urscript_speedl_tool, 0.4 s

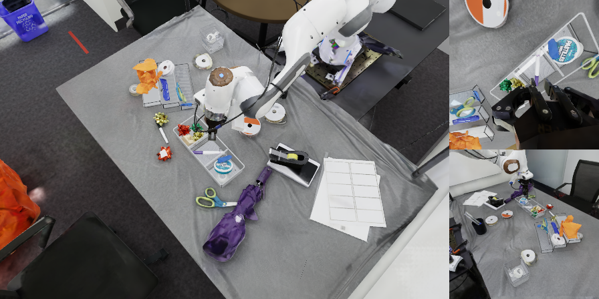R -51 995 558, -12 99 -1, -6 -2 -100, 25. Camera 1129, 0 89 45, 100 0 0

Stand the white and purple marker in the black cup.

speedl(in_tool([-0.019, 0.021, 0.011, 0.00, -0.06, -0.01]), a=5)
rq_move(183)
